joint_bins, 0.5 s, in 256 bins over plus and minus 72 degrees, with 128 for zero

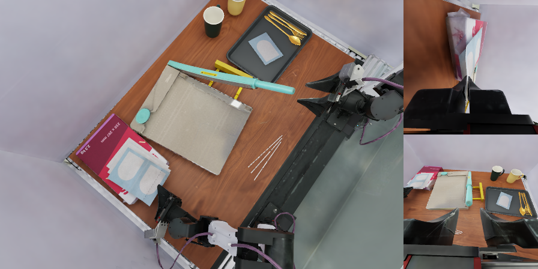R joints 78 58 55 -26 65 27, 197 -90 288, 96 17 -21, 17 -99 -1, 56. L joints 33 97 28 46 23 -81, 384 429 79, 92 12 -37, 37 6 93, 2. Camera 268 330 954, 14 -18 -97, -78 -62 0

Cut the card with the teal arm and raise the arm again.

128 128 128 128 128 128 161 129 120 127 124 133 128 0
